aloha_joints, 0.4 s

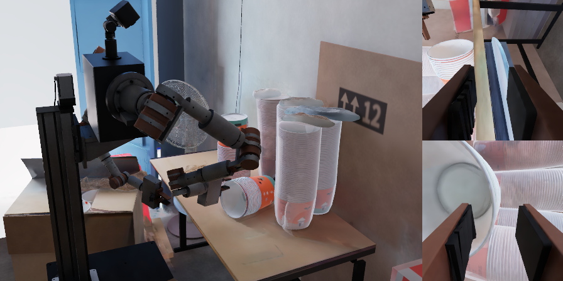R joints -38 82 -39 -104 -36 101 30, 365 -152 178, 87 45 -21, 20 6 98, 30. L joints -56 -89 120 -71 29 -41 84, 189 139 -11, 50 -85 -16, -9 13 -99, 20. Camera -334 -1717 992, 35 87 -34, 93 -37 0
[-0.973, -1.549, 2.090, -1.239, 0.511, -0.708, 1.471, 0.28, -0.670, 1.439, -0.688, -1.822, -0.622, 1.768, 0.529, 0.42]

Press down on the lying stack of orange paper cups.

[-0.818, -1.497, 2.163, -1.659, 0.526, -0.417, 1.273, 0.25, -0.670, 1.439, -0.688, -1.822, -0.622, 1.768, 0.529, 0.42]
